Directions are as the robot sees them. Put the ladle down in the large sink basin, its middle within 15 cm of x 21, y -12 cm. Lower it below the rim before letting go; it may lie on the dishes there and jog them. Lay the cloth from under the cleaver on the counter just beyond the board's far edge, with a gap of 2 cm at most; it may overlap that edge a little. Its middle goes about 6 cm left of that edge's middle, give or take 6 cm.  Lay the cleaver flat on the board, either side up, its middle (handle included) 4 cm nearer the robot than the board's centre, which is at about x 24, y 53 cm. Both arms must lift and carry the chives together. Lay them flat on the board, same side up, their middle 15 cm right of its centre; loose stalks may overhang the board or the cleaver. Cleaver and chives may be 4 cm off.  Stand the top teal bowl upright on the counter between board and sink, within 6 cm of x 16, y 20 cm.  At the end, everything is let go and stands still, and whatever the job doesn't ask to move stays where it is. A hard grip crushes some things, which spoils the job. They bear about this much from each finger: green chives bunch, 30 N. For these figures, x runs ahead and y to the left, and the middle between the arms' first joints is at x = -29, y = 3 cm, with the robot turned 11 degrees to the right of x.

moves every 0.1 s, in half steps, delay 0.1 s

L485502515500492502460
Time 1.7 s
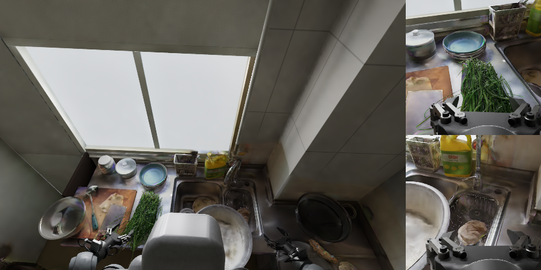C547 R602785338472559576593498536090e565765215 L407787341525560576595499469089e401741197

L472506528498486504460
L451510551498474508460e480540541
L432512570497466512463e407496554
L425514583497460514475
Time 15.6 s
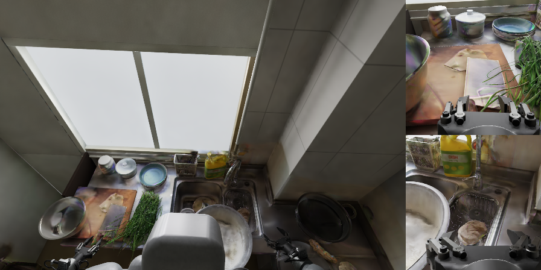C547 R602785338472559576593498536090e565765215 L363806330512556582599499486054e353680236

L472520496
L488506499e501510490
L496498504e503506486
L496498502
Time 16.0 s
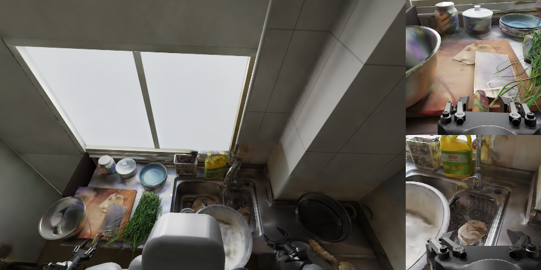C547 R602785338472559576593498536090e565765215 L358811329510555583599500488054e351683239

hold
hold
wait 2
L499512514
L499526524
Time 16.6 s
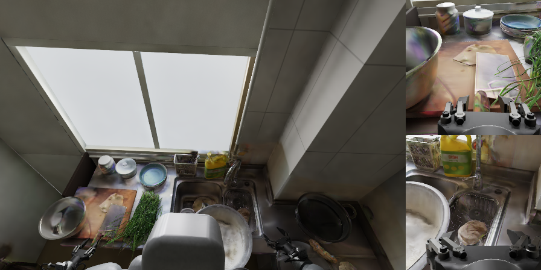C547 R602785338472559576593498536090e565765215 L358810329510554583599500488054e351684238

L500532530
L498534526e490534527
L497532520e493530520
L499528516
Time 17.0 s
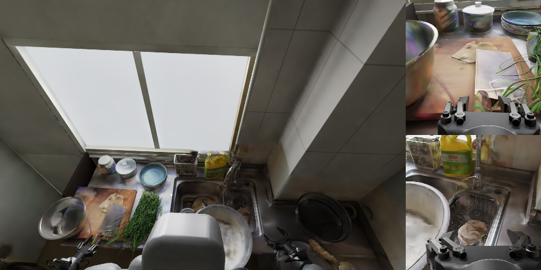C547 R602785338472559576593498536090e565765215 L358817334510554583599500488054e348690245

L499528514
L499528512
L498516506500500500460
L498506500500500500460e501508488
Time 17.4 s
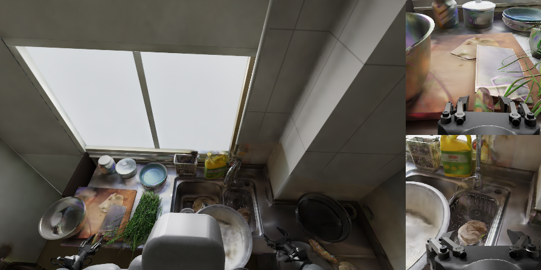C547 R602785338472559576593498536090e565765215 L358822337510554583599500488048e347694251

L498500500500500500460e503506482
L500500502500500500469
L500500500500500500469
L500500500500500500469
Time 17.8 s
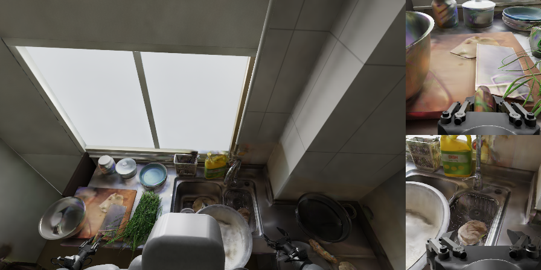C547 R602785338472559576593498536090e565765215 L358822337510554583599500488032e347694250

L498482502
L494466502
L485458511
L481460521
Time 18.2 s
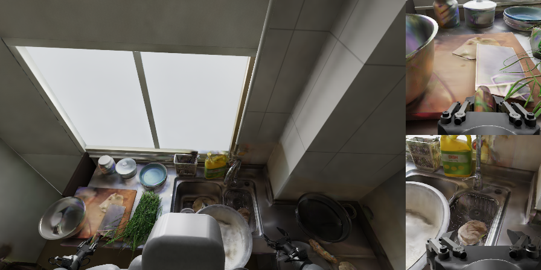C547 R602785338472559576593498536090e565765215 L357820336510555583599500488032e348693245

L487474517e508500469
L496488508e505504482
L504494506
L504496506
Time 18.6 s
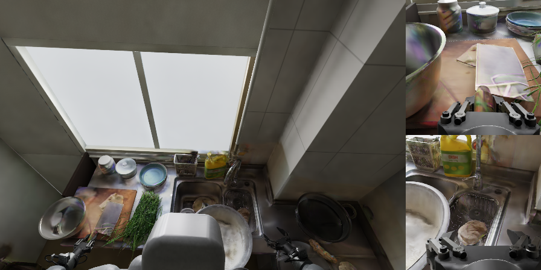C547 R602785338472559576593498536090e565765215 L354816338510555583599500488032e350692239

L504494504
L502496504
L502496504
hold
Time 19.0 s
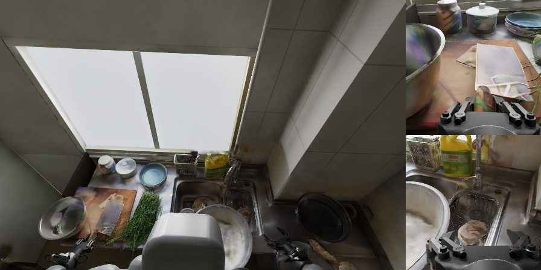C547 R602785338472559576593498536090e565765215 L355815339510555583599500488032e350692239

hold
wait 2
L496502508500490500490
L493504516500478500490
L496506530500464500490
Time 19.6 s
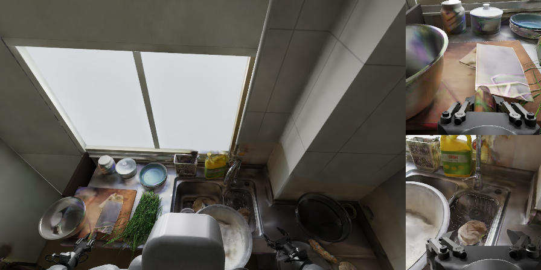C547 R602785338472559576593498536090e565765215 L354815339507554584600500491032e350692239

L498506538500456498490
L503504544500452498490
L501506544500450498490
L503506544500454498490
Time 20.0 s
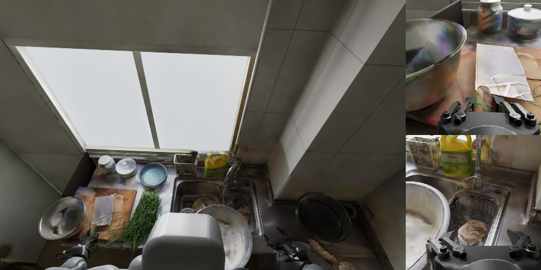C547 R602785338472559576593498536090e565765215 L349816348475554580596501529032e348696249

L500510540500456498490
L489518521500470500490
L484524503500486500490
L471530486498492502490
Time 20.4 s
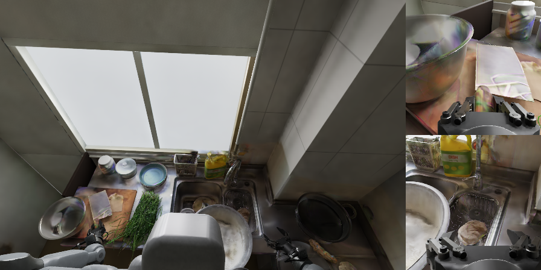C547 R602785338472559576593498536090e565765215 L348818354456554571584498554032e346699270

L479528487
L490516495498502502521
L494506494498500502521e500504492
L496502494498500500518e499502488
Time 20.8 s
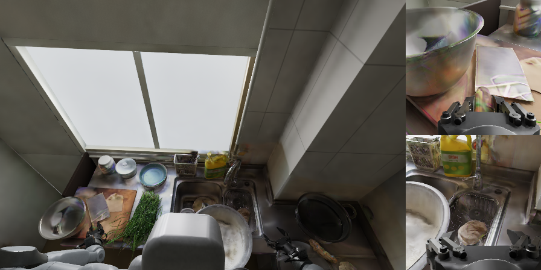C547 R602785338472559576593498536090e565765215 L345822353454554571583499555040e347700275

L496506492498500500505
L498506494
L498506494
L496504494
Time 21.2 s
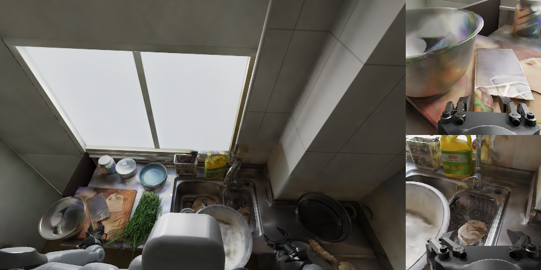C547 R602785338472559576593498536090e565765215 L345822353454554571583499555051e347700275

L498502496
hold
hold
hold
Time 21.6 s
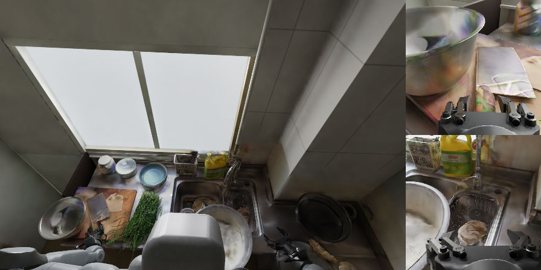C547 R602785338472559576593498536090e565765215 L345822352454554570583500555051e346700274

hold
L502476504
L506454506
L538440530492510494500
L565436554483522491500
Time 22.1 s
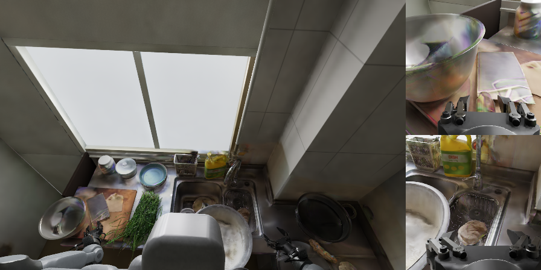C547 R602785338472559576593498536090e565765215 L346818353455556569584502554051e346699266

L585446585479532487500
L596470594471538486500
L592478597471540486500
L586478593471540488500
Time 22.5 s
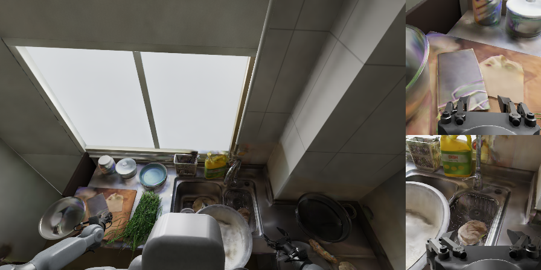C547 R602785338472559576593498536090e565765215 L364811367477574563595502532051e346699259

L560484571477530491500
L544484558488520495500
L518496525492510498500
L505496512
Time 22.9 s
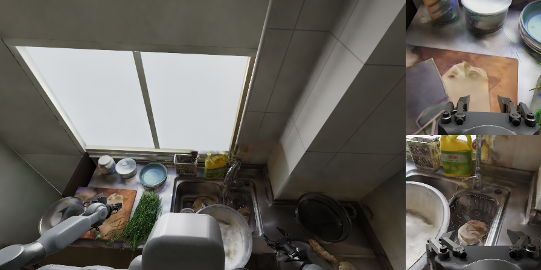C547 R602785338472559576593498536090e565765215 L375809379493583555599500513051e346698272

hold
hold
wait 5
L499520512
L497540522
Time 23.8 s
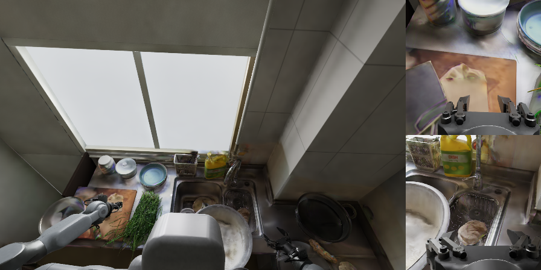C547 R602785338472559576593498536090e565765215 L376809381494584554599500511051e347698275

L492560527
L488568531
L487554525
L487538515
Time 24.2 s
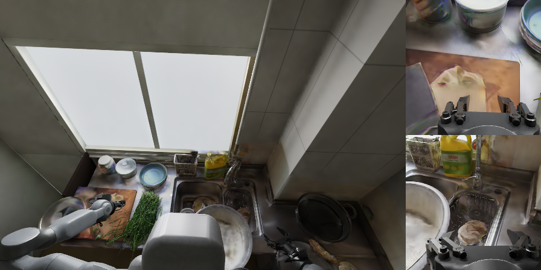C547 R602785338472559576593498536090e565765215 L376819388495584554599499511051e349698287

L491528511e507514520
L495528510e507516518
L496516506500500500460
L498508498500500500460
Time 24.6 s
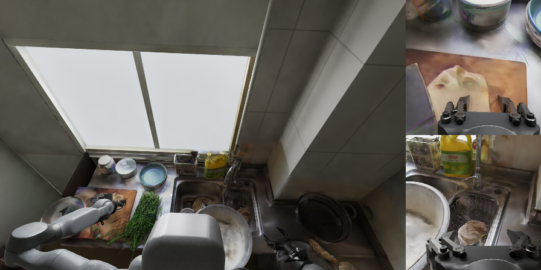C547 R602785338472559576593498536090e565765215 L375824391494584555599500511051e350700292

L499510490498500500460
L499510490498500500478
L500506492498500500492
L498506492498500500492
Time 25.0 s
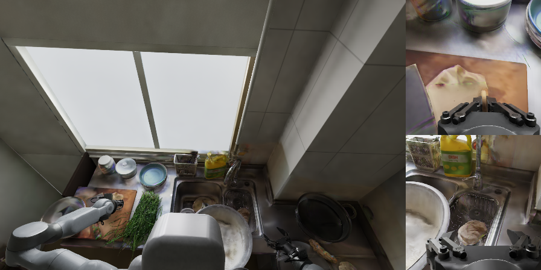C547 R602785338472559576593498536090e565765215 L375824392494583555599500511010e351701293

L498506494498500500492
L500504494
L512496503
L525486515
L525486515
L517488511
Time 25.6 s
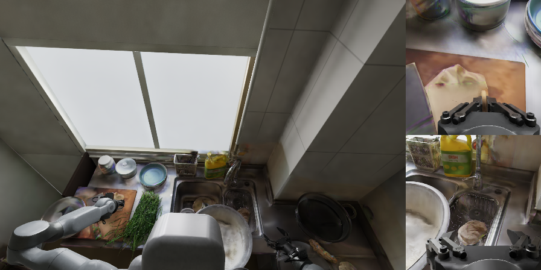C547 R602785338472559576593498536090e565765215 L376825391493584553599501512009e351701294

L503492510
L503492510
L503492510
L503490510
L502492508
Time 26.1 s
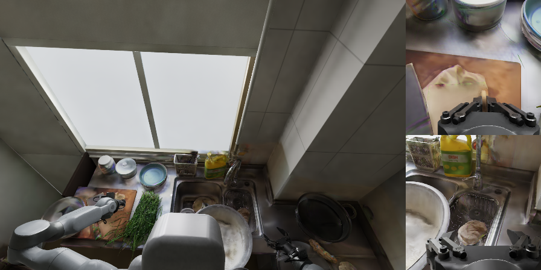C547 R602785338472559576593498536090e565765215 L378824392494584553599500511009e351700294

L500494506
hold
hold
hold
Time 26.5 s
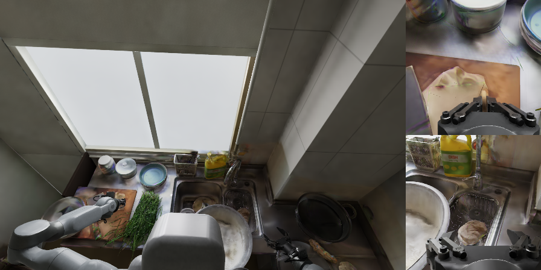C547 R602785338472559576593498536090e565765215 L378823393494584554599500511009e351700295

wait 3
L515500515
L530500530
L519500555
L496502568502498502492
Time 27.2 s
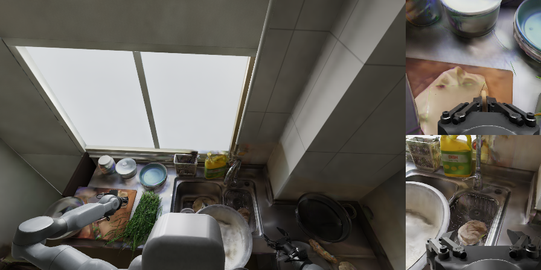C547 R602785338472559576593498536090e565765215 L382823397495584554599499511009e353701299

L475502578504498502492
L467506578506500500492e520524535
L448508573e518528527
L444510565504496502492
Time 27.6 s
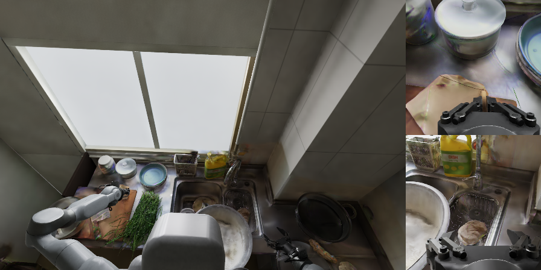C547 R602785338472559576593498536090e565765215 L380823411495582557599499510009e357703307

L435508558504496504492
L429512544504498502492
L418514533
L413516525502496504492
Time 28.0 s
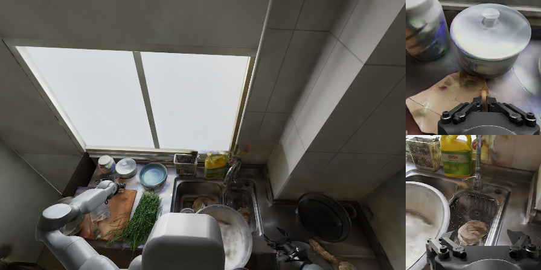C547 R602785338472559576593498536090e565765215 L367825424495581559599498511009e361707312

L423514521e510528507
L433516516e510530507
L435512516
L435512516
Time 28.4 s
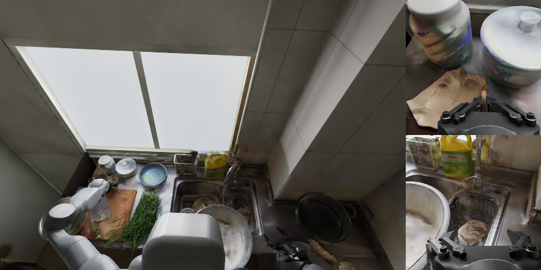C547 R602785338472559576593498536090e565765215 L353827428493580560599499512009e363712315

L439510512
L438510510
L460506504500498502514
L480502499500500502514
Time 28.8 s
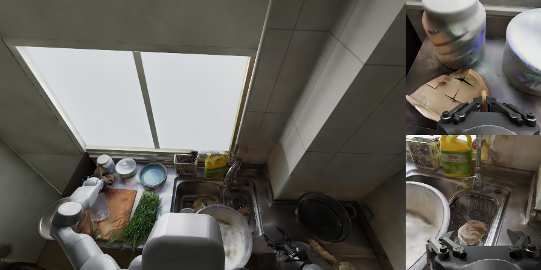C547 R602785338472559576593498536090e565765215 L344829431493580560599499512010e367716318

L496502498500500500511
L496502498
L496504498
L496502498
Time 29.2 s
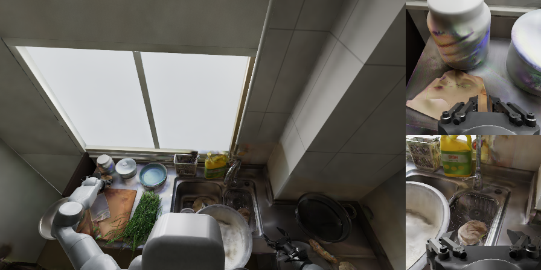C547 R602785338472559576593498536090e565765215 L342829431493580560599500512021e367716318

hold
hold
hold
hold
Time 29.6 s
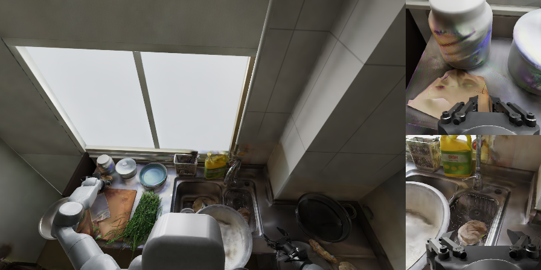C547 R602785338472559576593498536090e565765215 L342829431493580560599500513021e367716318

hold
hold
hold
hold
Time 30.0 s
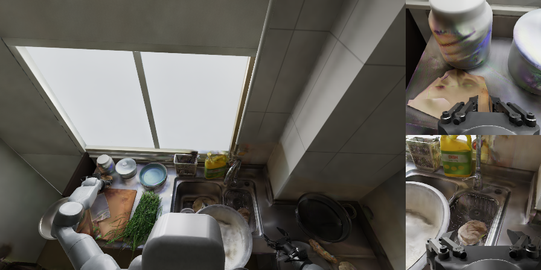C547 R602785338472559576593498536090e566765215 L342829431493580560599500513021e367716318

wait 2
R480494503496492502471 L506488496
R458488507492486504471 L509474489
R425474513486472505479e583450487 L519454479500502502540
R399466516482462507494e616430495 L528442470500502502540
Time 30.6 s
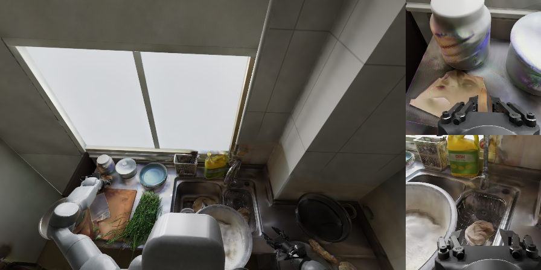C547 R596783339465561571591503542064e572762215 L342826429492580560599501513027e364713315

R379466515476454505500 L557440454498504504540
R363462518474450508500 L579446443496508508538
R357462521477454509500e695296548 L596452438494510508526
R356488505470458506500e675286584 L594450436495510510513e470484436
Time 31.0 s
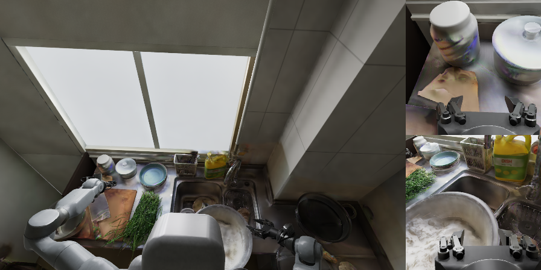C547 R571774344442564550574518565061e598744220 L351814419488580558599507511081e355704303

R349508491468466504500 L592452434497510510500e474492439
R347512489470474506500 L594456434496508508500
R347520483474484508500 L590466434496508504500
R351528481476494505500 L584470439498506502500
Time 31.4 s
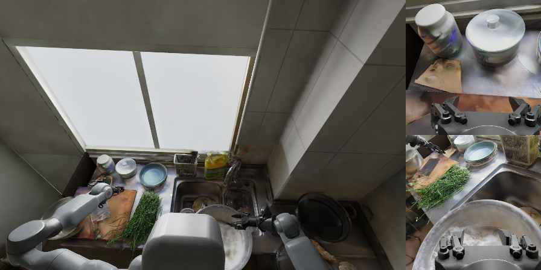C547 R541773346430566526561535571061e622712240 L367806405484581556599516506089e350701292

R348532475476500505500e526432631 L571480440498504500500
R350534473476502505500 L571484446498506498500
R350538467476504505500 L563490448498504498500
R352540467476504505500 L565494446498504496500
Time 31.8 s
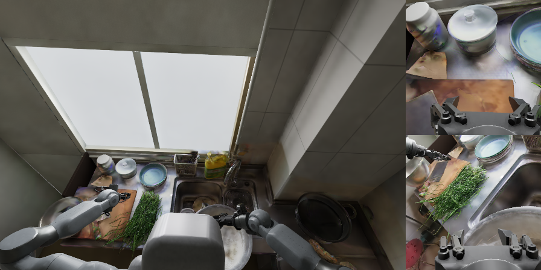C547 R511777346427565521562550561061e626698267 L381802393485582555599516503089e349700286

R350540463476502505500 L563500444498502494500
R350542463476502503500 L559506442498502492500
R348540463476502505500 L561508442498502492500
R348540465478504507500 L559508440496502492500
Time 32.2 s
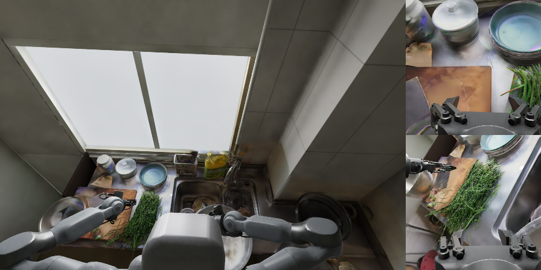C547 R482784343425564517563562547061e616691304 L393802382489584554599512502089e348700283

R362550470481512509500 L561508440496502492500
R374556467481520513500 L557506443498502492500
R392568466481528515500 L559508440498502492500
R402574466481534517500 L559508440498502492500
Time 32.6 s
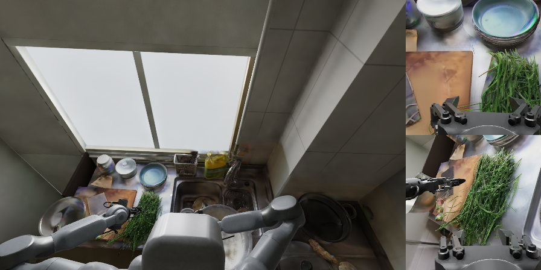C547 R457793341422559521563572529061e596703329 L405804371494585552600506501089e348700281

R412580465481540519500 L559508442498502492500
R418582463481542519500 L555508445498502492500e500514494
R434568462485530515500e440650466 L543506455498502494500e500514496
R446550467489522511500e461626450 L532502468
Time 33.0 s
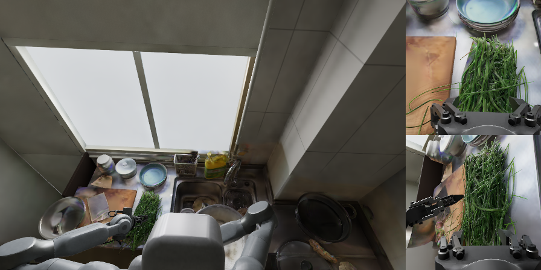C547 R441807338424552538557582504061e580730333 L416805360499586551600501500089e347702280

R475528487492514506500 L515500485
R489512489 L508500494
hold
hold
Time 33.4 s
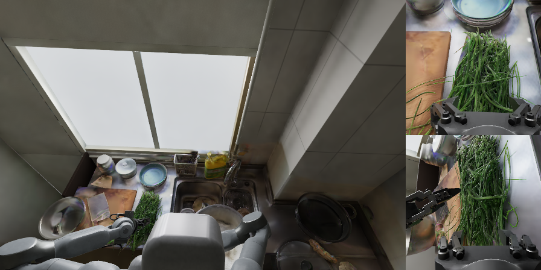C547 R436811335425551542554584496061e576744327 L419806357500586551600500500089e348703281

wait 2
R496512494 L501520512
R491526488 L501542522
R489538481500496500500e500544466 L498566532498498500500
R487542477e503550456 L496580536
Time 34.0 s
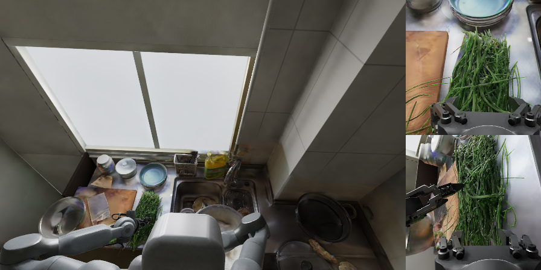C547 R435814335425550542554584496061e575745327 L420809359500586551600500499089e348704284

R491540488 L494570534
R488530493 L492556527
R480518497e494532472 L493542524e511526517
R478516497e496536466 L495538520e509526513
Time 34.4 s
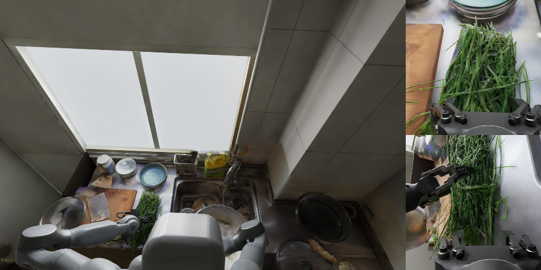C547 R433821332424551541554584497061e575752321 L420822366500586550600500500089e352709294

R486518499498500500494 L497520512500498500494
R490518501498500500494 L496506506500498500494
R490518503500500500487e496524474 L498500504500500500487
R490520499500500500487e498528466 L498500502500500500487
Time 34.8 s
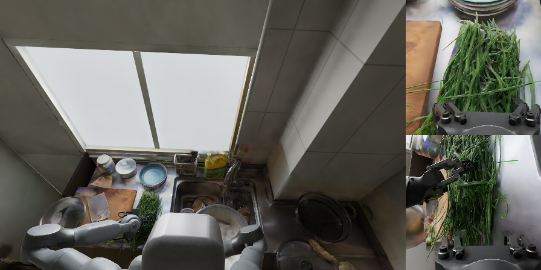C547 R429824333424550541554584497054e573758316 L420827368500587550600500501083e353712296

R496516498498502500487 L498500502500500500487
R500510498498500498487 L498500504500500500487
R502508498498500498487 L498500502500500500487
R502504498500500498487e503508488 L498500502500500500487
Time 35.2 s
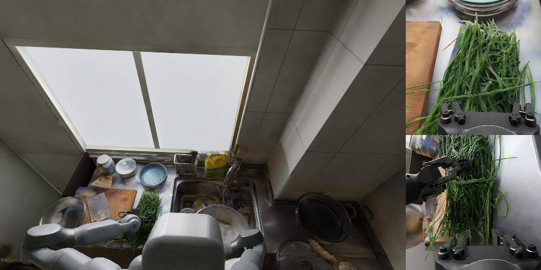C547 R428826333424551541554584497036e573761312 L420827368500587550600500500065e353712296

R500500498500500500487e503508488 L498500500500500500487
R500500498498500500487 L496502500500500500487
R500500500500500500487 L496502500500498500487
R500500500502500500488 L496502498500498502487
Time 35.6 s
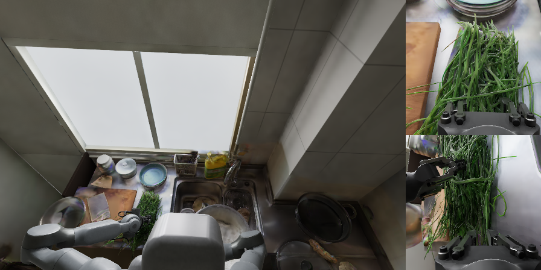C547 R428827333424551541554584496020e573762311 L420827369501586550600499500049e353712296

R500500500500500500489 L496502498500500502487
R500500500500500500491 L500502498500500500487
R498480498500500500492 L498482496498500498487
R496462498500500500494 L496462496498500500487
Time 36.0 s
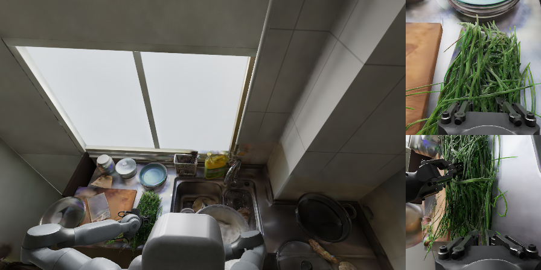C547 R428826333424551541554584497016e573762311 L419827369500586551600500501035e353712296

R490438501500500502494 L498438502502500500487
R486424505502500502504e504500498 L502424506504502498487
R484426503e504506492 L502428508504502498488
R488436503 L504436508504502498489
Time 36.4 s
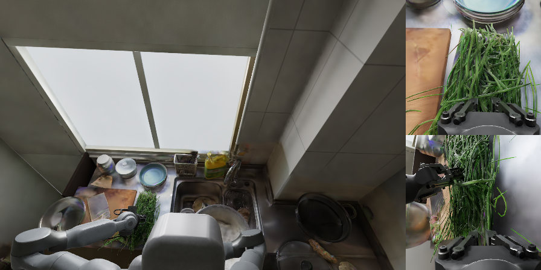C547 R427818332425552540556583497015e574761312 L416818367499587549600501501022e351708291

R492462502 L508460508504502498490
R494480504 L509478510504500498494
R496490502 L508488508504500498494
R496492504 L508488508504502500494
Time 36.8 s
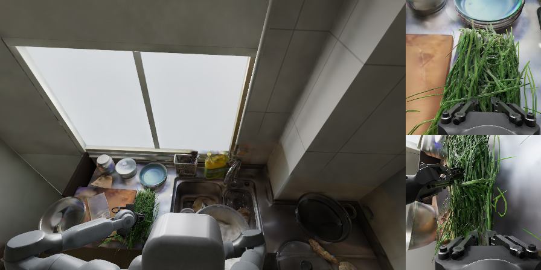C547 R426811332425552540555583496015e574761312 L416812367499587549600500502020e349706287

R496492504 L508490508504502500504
R496492502 L508490508
R496494502 L506492506
R498496500 L504494504
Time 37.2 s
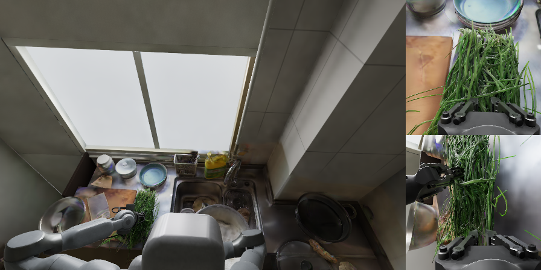C547 R426810332425551541555583497015e574761312 L416811367499587550600500501020e349706287

R498496500 L502496504
hold
hold
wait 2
R486498505500496500500 L482498505500494500500
